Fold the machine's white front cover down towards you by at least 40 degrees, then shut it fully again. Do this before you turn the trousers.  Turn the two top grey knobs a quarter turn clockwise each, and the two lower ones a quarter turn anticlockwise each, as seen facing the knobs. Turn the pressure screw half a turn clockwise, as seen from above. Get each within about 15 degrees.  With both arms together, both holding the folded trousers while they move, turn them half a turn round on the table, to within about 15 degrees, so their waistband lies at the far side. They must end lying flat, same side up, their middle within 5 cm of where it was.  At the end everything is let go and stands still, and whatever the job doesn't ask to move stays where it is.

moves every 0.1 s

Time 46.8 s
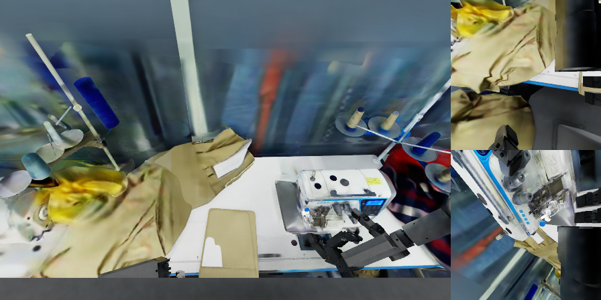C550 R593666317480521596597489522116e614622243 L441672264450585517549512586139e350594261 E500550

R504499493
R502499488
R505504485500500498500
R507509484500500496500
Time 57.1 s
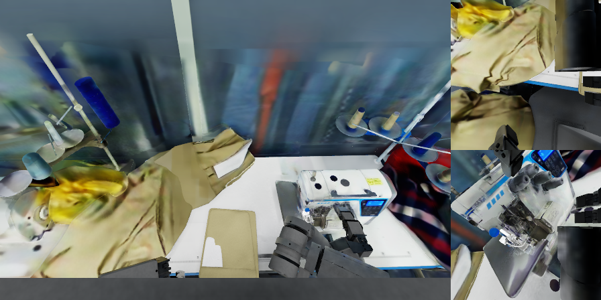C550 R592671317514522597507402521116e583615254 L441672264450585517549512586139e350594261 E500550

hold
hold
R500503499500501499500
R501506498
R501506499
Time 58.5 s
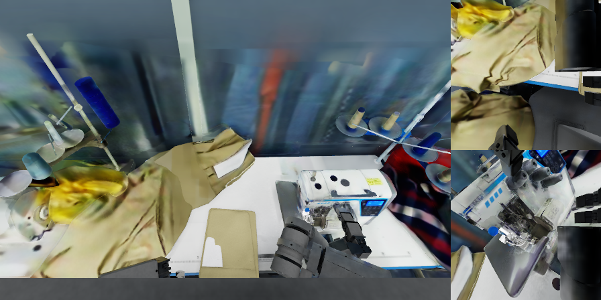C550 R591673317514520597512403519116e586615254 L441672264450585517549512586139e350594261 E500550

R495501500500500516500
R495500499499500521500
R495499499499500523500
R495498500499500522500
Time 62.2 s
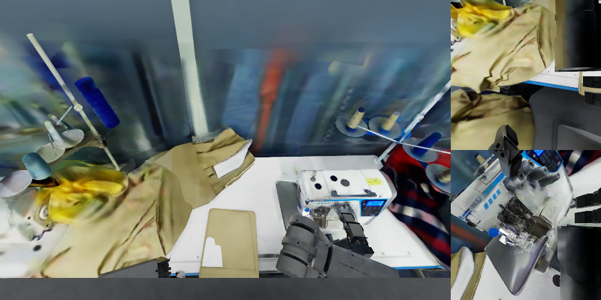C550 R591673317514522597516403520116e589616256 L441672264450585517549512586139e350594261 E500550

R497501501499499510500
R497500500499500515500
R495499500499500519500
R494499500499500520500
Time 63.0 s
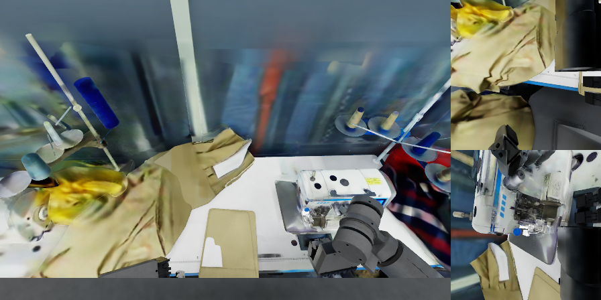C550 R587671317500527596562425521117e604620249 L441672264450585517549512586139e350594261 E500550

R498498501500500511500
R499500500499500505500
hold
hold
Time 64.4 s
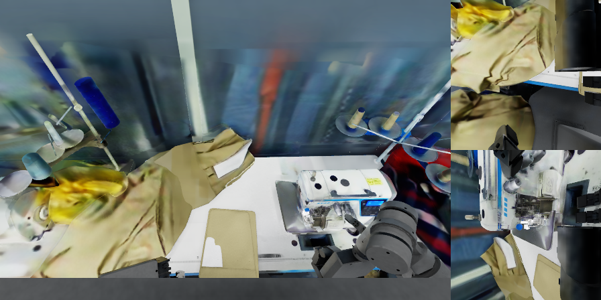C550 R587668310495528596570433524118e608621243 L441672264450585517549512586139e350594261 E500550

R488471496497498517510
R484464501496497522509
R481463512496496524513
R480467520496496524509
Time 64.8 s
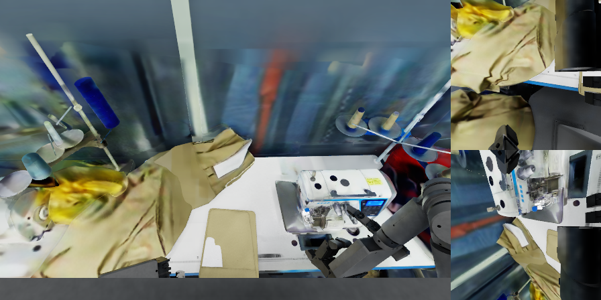C550 R580653311479531593587462533137e606620251 L441672264450585517549512586139e350594261 E500550

R480473528495497526512
R481478535495497525509
R483483540495497524512
R484488542496497523509
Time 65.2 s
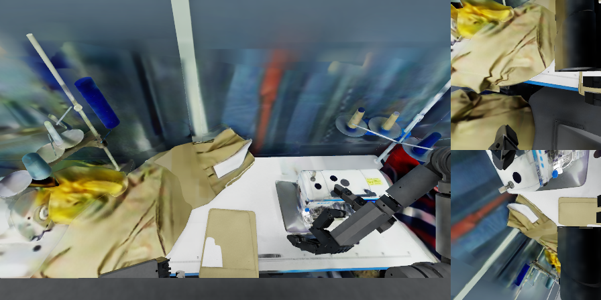C550 R571644326461526588592499540156e607614268 L441672264450585517549512586139e350594261 E500550

R488494537496498518508
R491499530496498513505
R495502520498499508500
R499504513499500503500
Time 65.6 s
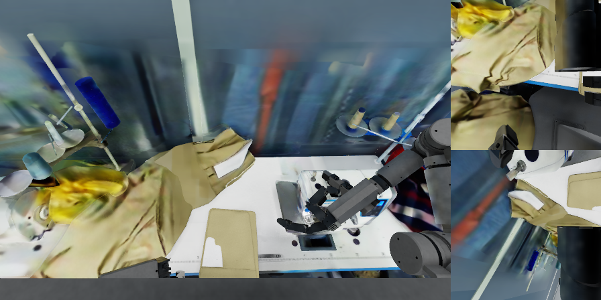C550 R567643337455522586589517542162e611607278 L441672264450585517549512586139e350594261 E500550

R500503506
hold
hold
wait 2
R499501504
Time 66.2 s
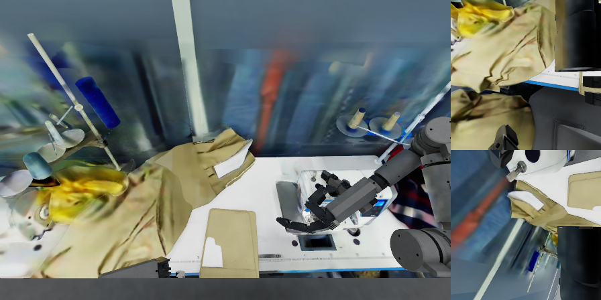C550 R567644338455522586589518542162e611606279 L441672264450585517549512586139e350594261 E500550

R498502508499501500500
R495503512
R492503514
R493502511
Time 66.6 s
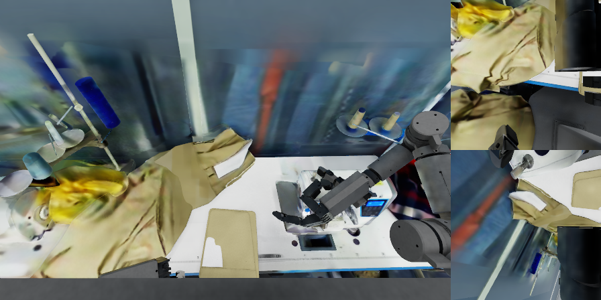C550 R566645343456523587590518541162e611603283 L441672264450585517549512586139e350594261 E500550

R495502507
R497501503
hold
hold
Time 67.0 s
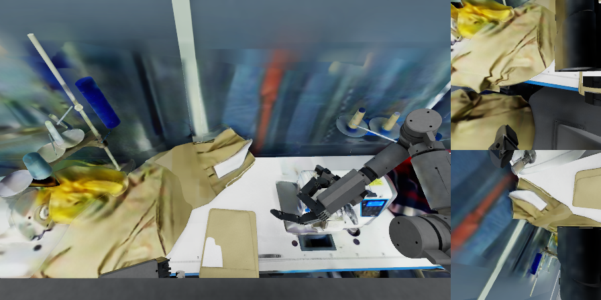C550 R564645345456523587590518541162e610601284 L441672264450585517549512586139e350594261 E500550

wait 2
R496500498
R491500496500499500500
R490499496
R491498496
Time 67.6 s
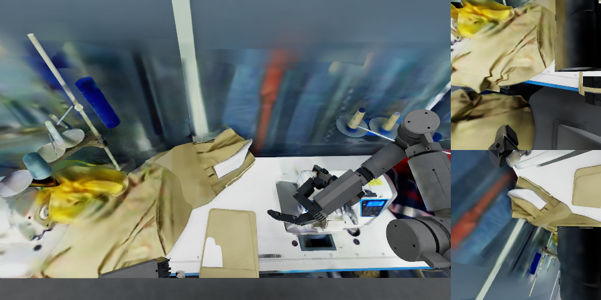C550 R562645344456523587590518540162e608603283 L441672264450585517549512586139e350594261 E500550

R493500500500504498500
R495501504501508496500
R495503506501514494500
R494504508500519492500
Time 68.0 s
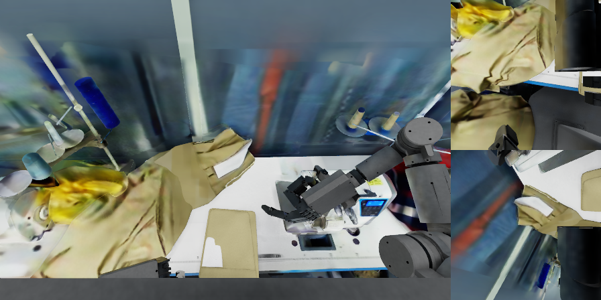C550 R560646346474526593597510524162e603608277 L441672264450585517549512586139e350594261 E500550

R493504509500520492500
R493504509501519492500
R495504510501519492500
R496505509501519492500
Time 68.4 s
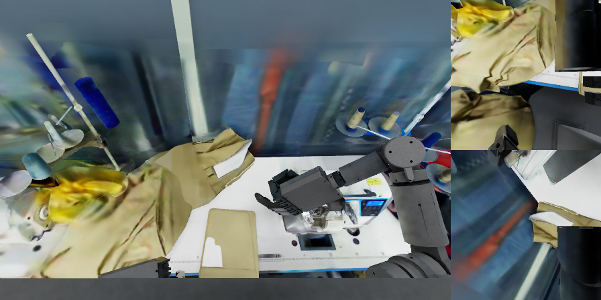C550 R559648350504528596600498496162e595612271 L441672264450585517549512586139e350594261 E500550

R496505509500519491500e489504489
R497505509500519491500e494501494
R499505510501519491500
R500505510500519491500
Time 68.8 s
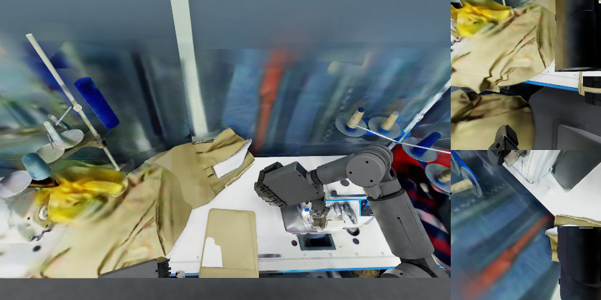C550 R560650355541523588591483462162e589612267 L441672264450585517549512586139e350594261 E500550

R500505510500519491500
R500504510500519491500e493492508
R501504509500518491500e496490513
R505505511501519490500
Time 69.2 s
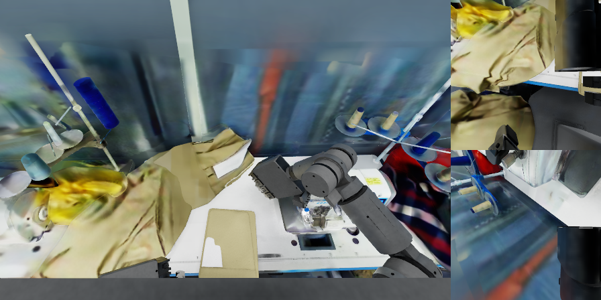C550 R561652359569516570571472436162e584608270 L441672264450585517549512586139e350594261 E500550

R503503509501514493500
R501500506500509495500
R502499500500505497500e506496509
R504497494e516503504
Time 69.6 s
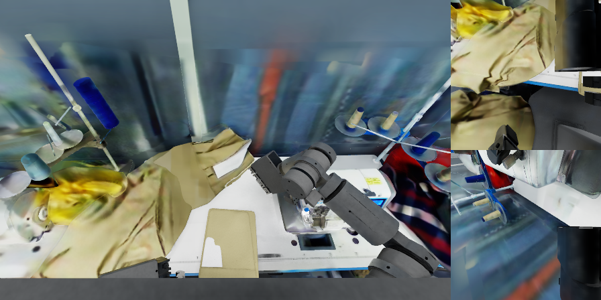C550 R562652360579512561561468427162e582605274 L441672264450585517549512586139e350594261 E500550

R506496494
R506497494
R503499496
Re507500503
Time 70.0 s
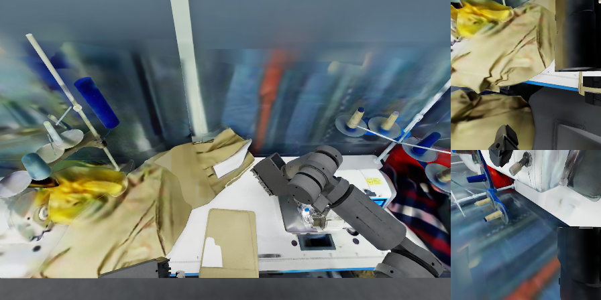C550 R564651358578512561562468428162e585606273 L441672264450585517549512586139e350594261 E500550

Re506499504
hold
hold
hold
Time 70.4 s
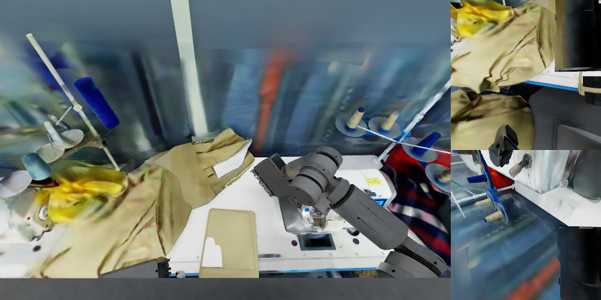C550 R564652357578511561561468428162e587607273 L441672264450585517549512586139e350594261 E500550

hold
hold
R502498497500493503500
R503496494500486507500
R500494492500477511500
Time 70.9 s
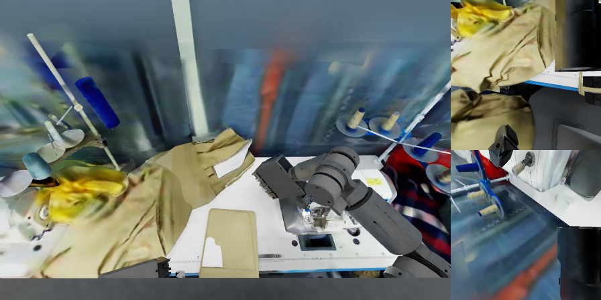C550 R564650357570515570571472435162e591609271 L441672264450585517549512586139e350594261 E500550

R499497488499470513500e545512491
R499494488500469515500e546506495
R504496487500470514500
R505496487499469514500
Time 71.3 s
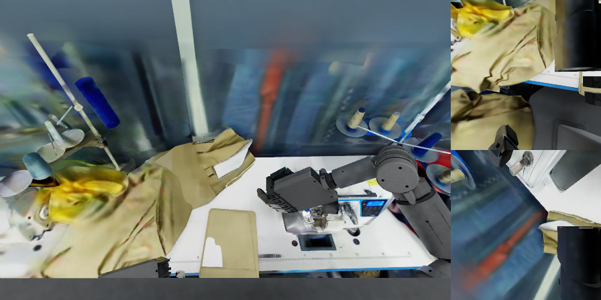C550 R562648350517526595599492485162e610611270 L441672264450585517549512586139e350594261 E500550

R505495488499468514500
R509494491500469514500
R510495491499470514500
R505498493498477511500
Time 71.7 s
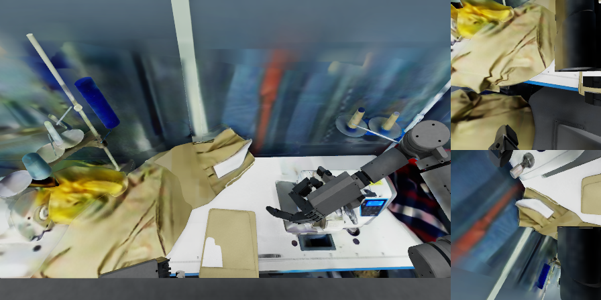C550 R565647345466525591594512532162e620603278 L441672264450585517549512586139e350594261 E500550

R498497499499484508500
R497498500500491504500
hold
hold
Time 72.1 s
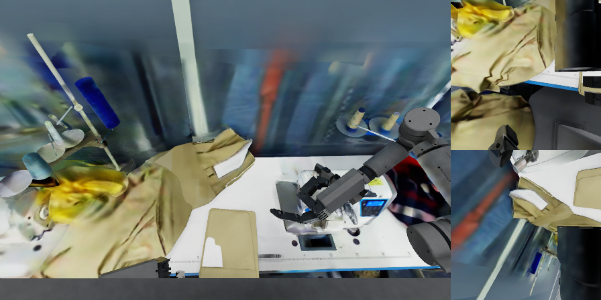C550 R564645346455522587589518542162e619597284 L441672264450585517549512586139e350594261 E500550

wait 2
R496499497
R492498495
R491498495
R491498496
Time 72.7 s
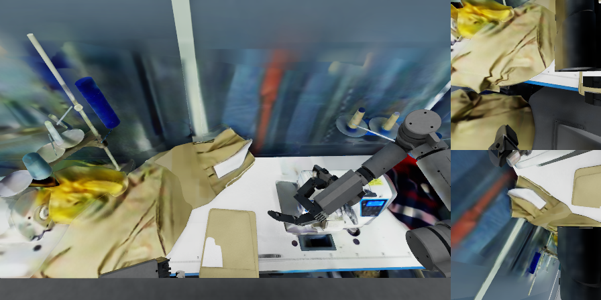C550 R562645344455523587589517542162e619599283 L441672264450585517549512586139e350594261 E500550

R493500500500506498500
R495502504500510496500
R495503507500515493500
R494505509500520491500
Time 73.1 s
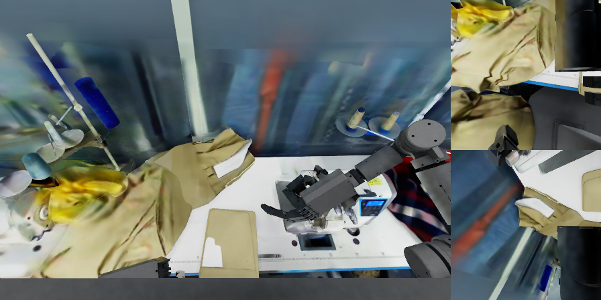C550 R560646346472527592596511526162e618604278 L441672264450585517549512586139e350594261 E500550

R493505509501521491500
R494505509501521491500
R494505510501521490500
R495505510501521490500
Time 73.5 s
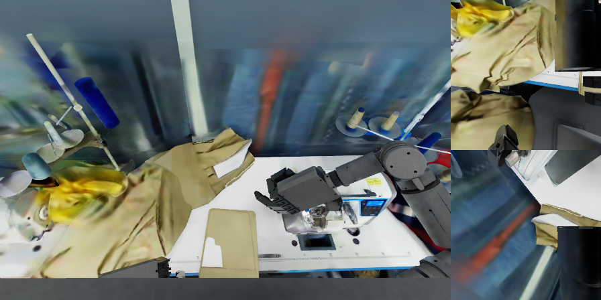C550 R559648351510527596600496491162e612610272 L441672264450585517549512586139e350594261 E500550

R497504511501520491500
R498505511500521491500
R498505511500521490500e468499501
R500505511501520490500e469496503
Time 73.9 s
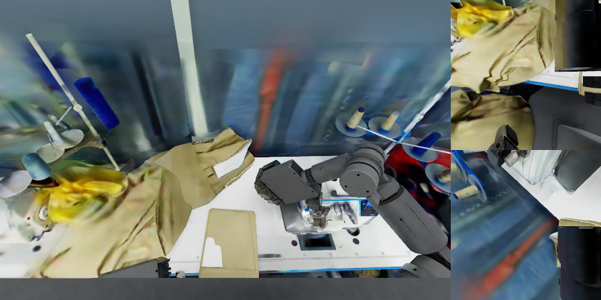C550 R560650356549522584587480455162e599610271 L441672264450585517549512586139e350594261 E500550

R501504511501521491500
R502505511500521490500
R501504508500516492500
R500502506500511495500
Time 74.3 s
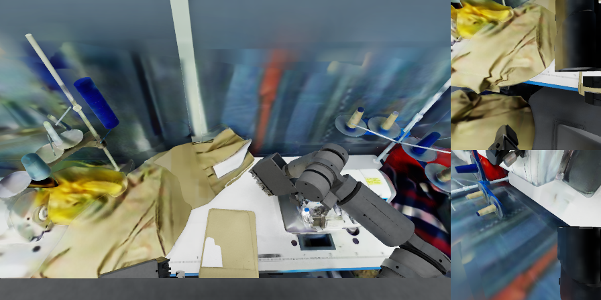C550 R562652360573514566567470432162e590606274 L441672264450585517549512586139e350594261 E500550

R503500500500505497500e504495508
R505497494e514501504
R507497494
R507498495
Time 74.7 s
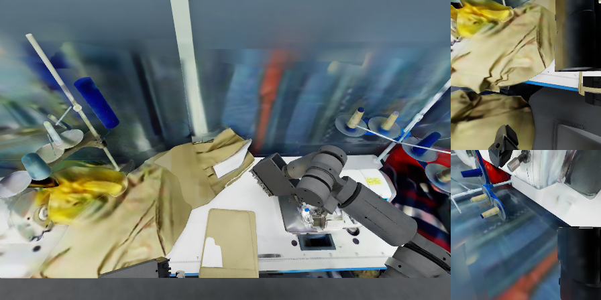C550 R563651358574513566566470431162e592606275 L441672264450585517549512586139e350594261 E500550

R503498497
hold
hold
hold
R501499498500495503500
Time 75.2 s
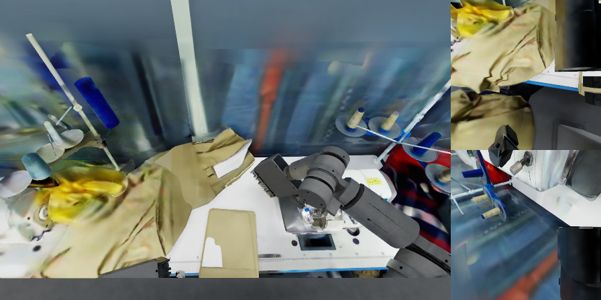C550 R563650357573513567568470432162e593607275 L441672264450585517549512586139e350594261 E500550

R504498495500490505500
R501499499500489505500
R497501503500489505500
R498501502500494503500
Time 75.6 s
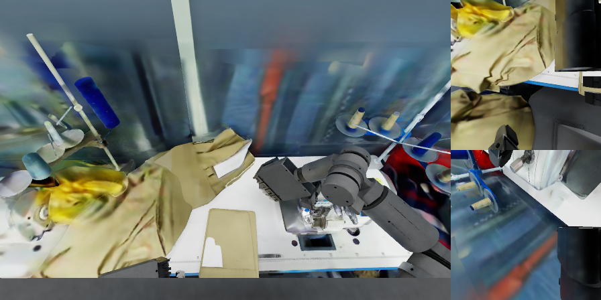C550 R563651357561518577579475444162e599609273 L441672264450585517549512586139e350594261 E500550

hold
hold
hold
R497501503
R494502506
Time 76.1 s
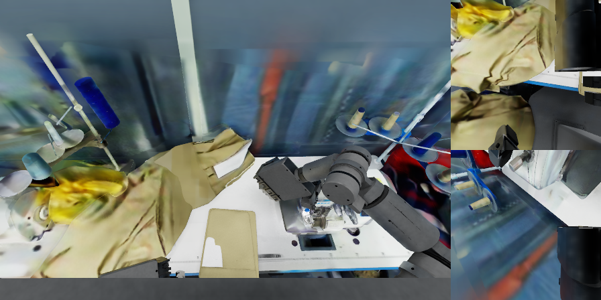C550 R563651358561518577579475444162e599609273 L441672264450585517549512586139e350594262 E500550

R493503506
R491502506
R497502506500505497500
R502502506500510495500
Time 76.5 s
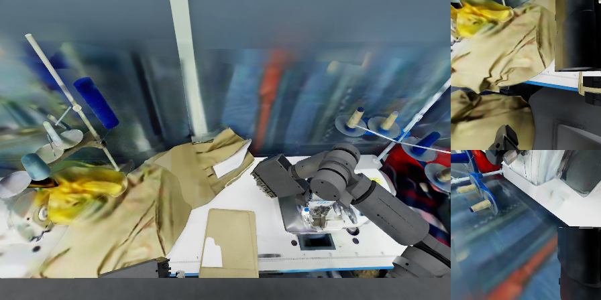C550 R562652360567518572574473438162e596606276 L441672264450585517549512586139e350594261 E500550

R502502506500511495500
R502502506500511494500
R503499501500506496500e499494507
R504496495e511501503
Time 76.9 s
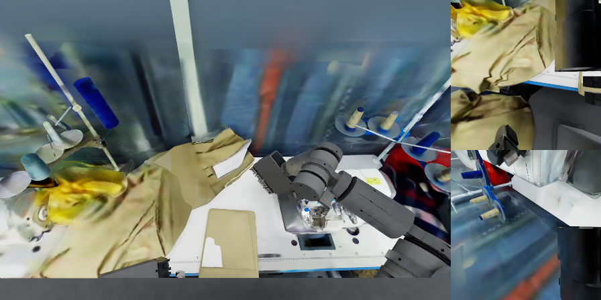C550 R564652361576513564564469430162e592603278 L441672264450585517549512586139e350594261 E500550

R506496494
R505497495
R503499497
hold
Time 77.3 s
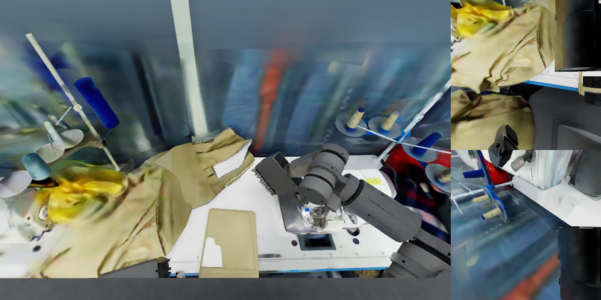C550 R565651359575513565565469430162e594605277 L441672264450585517549512586139e350594261 E500550

hold
hold
R498500497
R497499495
R489499488500499501500
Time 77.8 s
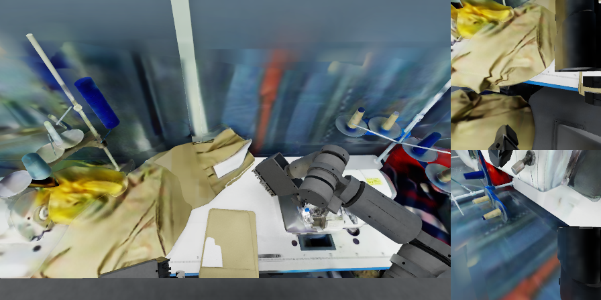C550 R564651357576513564564469430162e594605276 L441672264450585517549512586139e350594262 E500550

R483498482
R474499475499500503500 Le504499509
R467500470499500505500 Le505499510
R463503468497499507500e494506490
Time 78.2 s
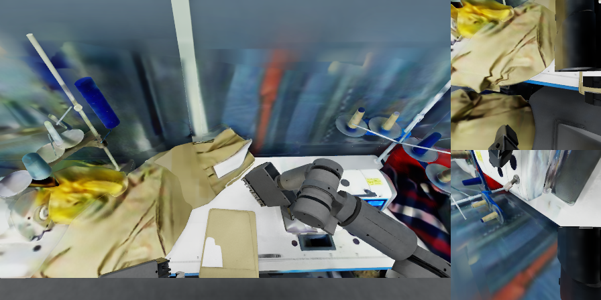C550 R553651346575518564566471430162e590608271 L441672264450585517549512586139e351594263 E500550

R462508466496499509500e496505491
R470515468495500512494 L502502506500499500500
R473521467493500514494 L504503511500498500500
R479529466492500516492 L509505522500496500500
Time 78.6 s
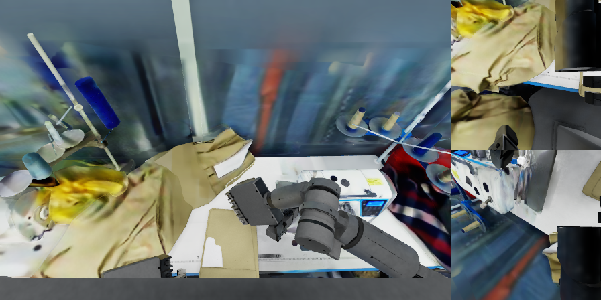C550 R539658331569538562571479433156e591613264 L442673267449585515547513587139e353594265 E500550

R483535466492500518495 L513506530500495500500e518501521
R486537464491501519494 L516508539500494501500e522501525
R489538463490501518495e524513468 L520509545501494500500
R492536462491501518494e526510468 L521508546500493500500
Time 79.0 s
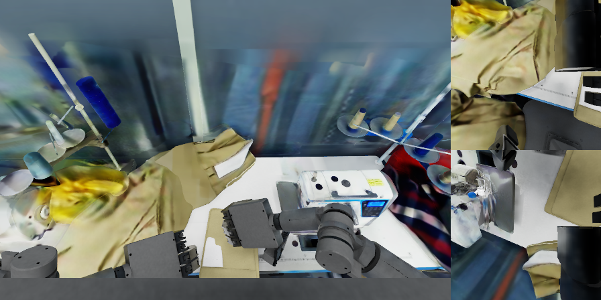C550 R532673316554564555575492435148e600619250 L449677284448585510538513591139e361596273 E500550

R495535461491501518500 L520508546500493500500
R499535460491501517495 L521509545501494500500
R502534460492501516500 L521511545501494501500
R503531465493501512500 L524515539501495501500
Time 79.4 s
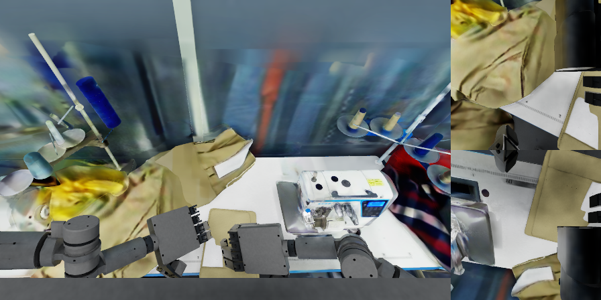C550 R530687300535581547576505435142e610621239 L458682303447584505529513595139e373597280 E500550

R504529471494501509500 L528517531501496500500
R505522483497500505500 L528519522
R503515490e497501494 L529519515
R501507496e495501495 L520515509
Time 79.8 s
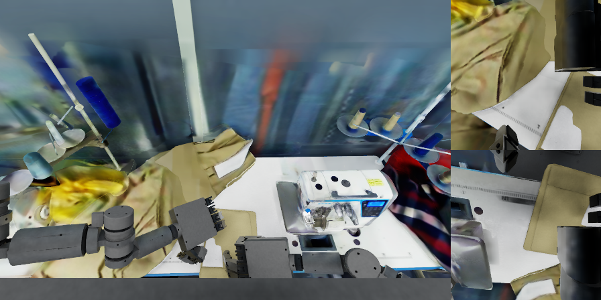C550 R532695294530585544575507434142e613620236 L470690312447585504527513595139e386601281 E500550

L513509505
L507503503
L502500502
L500499502
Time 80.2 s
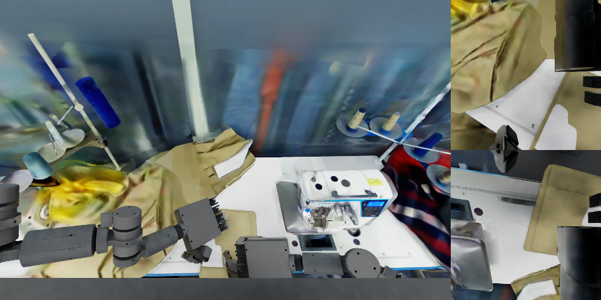C550 R532696294530585544575507434142e613621235 L472692312447585504527513596139e390602280 E500550

L500499502
L500499502
L500499502
hold
hold
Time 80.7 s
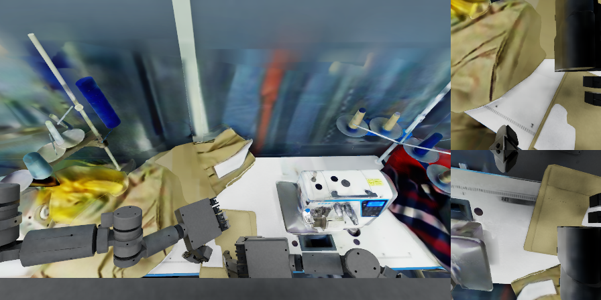C550 R532696294530585544575507434142e613621236 L472692312447585504527513595139e390602280 E500550

hold
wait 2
R501508501 L500507500
R501516501499499500500 L499514501
R500517501 L499517500
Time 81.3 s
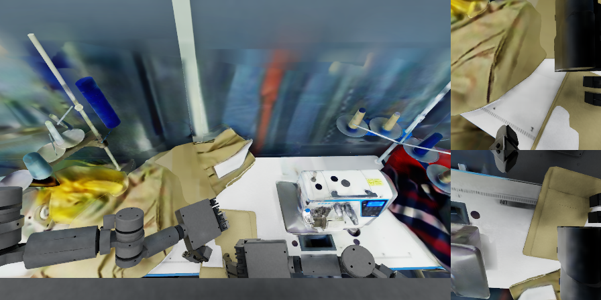C550 R532700293529585543576507435142e611621237 L472695313446584505527512596139e391603279 E500550

R500516501 L499518498
R499513500 L500513499
R500511501 L500510499
R504508500500504499500 L498508500499499500500
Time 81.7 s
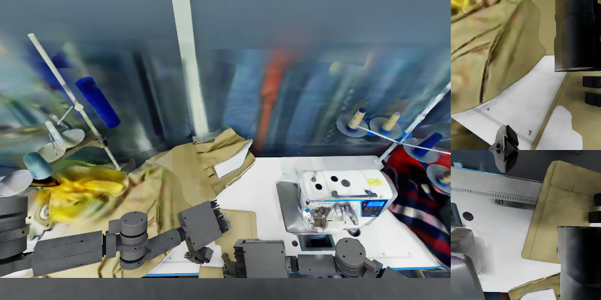C550 R531704294529586542574507434142e609621238 L473700314447585505527511596139e394606276 E500550

R507505499500507499500 L496506500
R510504496500512500500 L494506500500498499500
R513504495500516500500 L492506500500497500500
R513503495500518500500 L492505499500497501500
